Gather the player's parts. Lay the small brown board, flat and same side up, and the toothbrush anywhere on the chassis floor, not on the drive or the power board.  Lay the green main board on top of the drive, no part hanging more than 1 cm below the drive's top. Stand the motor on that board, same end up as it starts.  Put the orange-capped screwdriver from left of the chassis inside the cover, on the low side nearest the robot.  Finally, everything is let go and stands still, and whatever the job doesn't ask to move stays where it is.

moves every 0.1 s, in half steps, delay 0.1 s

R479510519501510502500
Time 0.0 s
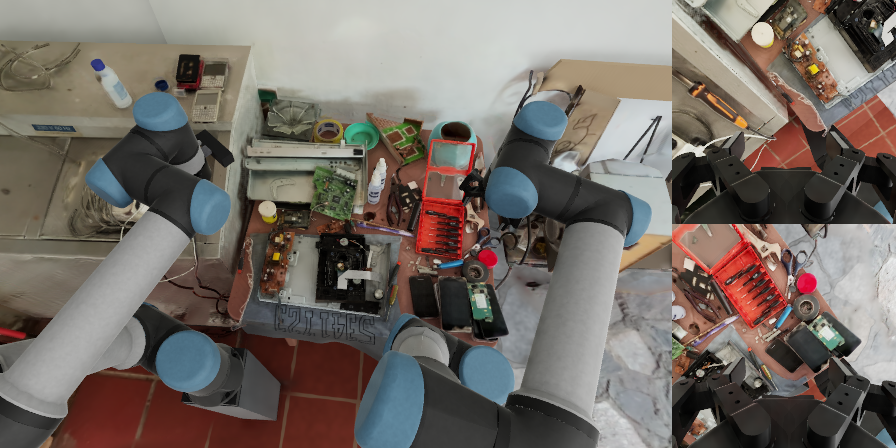C561 R581691363499600497571499429085 L425690368500600499571499430085

R458518537502518507500
R421534569505534512491
R391548596508548517491
R367558617510558519485
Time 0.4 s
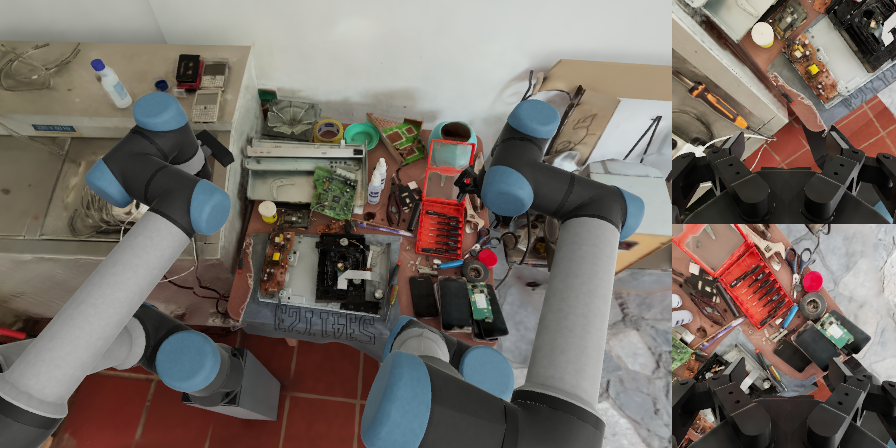C561 R576693369496600499564502423085 L425690368500600499571499430085

R352566627511564521485
R342570633511568523488
R337574636511570523489
R336576636510570525488
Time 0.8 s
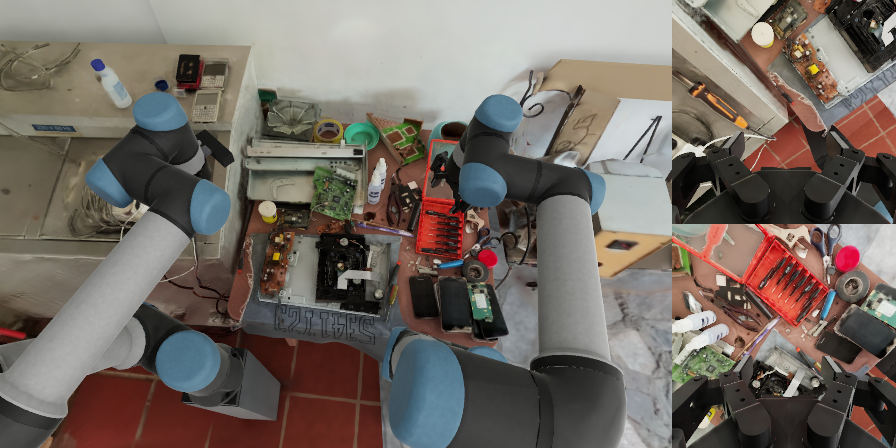C561 R559700385489599507540511409070 L425690368500600499571499430085

R336576636508570525489
R336576636510570525488
R335576638510572525488
R337580636510572525488
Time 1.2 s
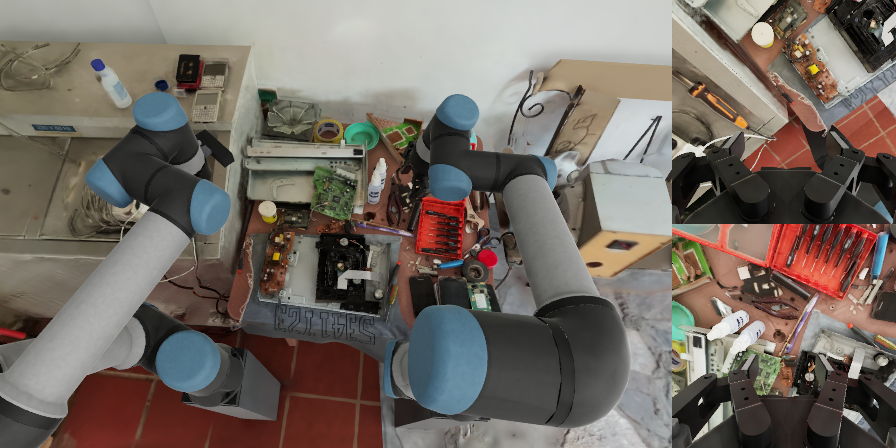C561 R537710404482597517507519402056 L425690368500600499571499430085

R342586635510574525488
R354592626509562521490
R370596615506548516490
R385602603503530511493
